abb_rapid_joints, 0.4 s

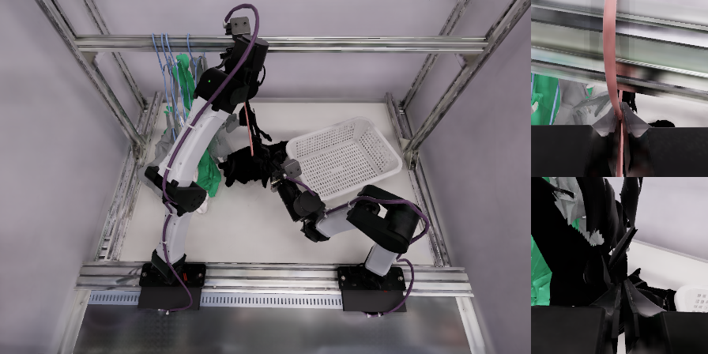R joints 58 99 29 85 29 -9, 300 7 212, 86 46 24, 47 -88 2, 4. L joints -38 122 156 -63 -44 -22, 457 92 416, 92 18 -35, 19 -98 1, 4. Camera -178 4 957, 50 2 -87, 2 -100 -1
T_ROB_R: MoveAbsJ [57.9,98.9,29.5,84.7,28.6,-9.1], vmax, fine, tool0;
T_ROB_R: g_MoveTo 3.8;
T_ROB_L: MoveAbsJ [-38.2,121.7,156.0,-63.1,-44.5,-22.1], vmax, fine, tool0;
T_ROB_L: g_MoveTo 3.8;

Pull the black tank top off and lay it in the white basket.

T_ROB_R: MoveAbsJ [60.3,94.3,24.4,86.4,30.2,-9.5], vmax, fine, tool0;
T_ROB_R: g_MoveTo 0.0;
T_ROB_L: MoveAbsJ [-39.5,121.9,158.1,-65.9,-46.2,-22.1], vmax, fine, tool0;
T_ROB_L: g_MoveTo 0.0;
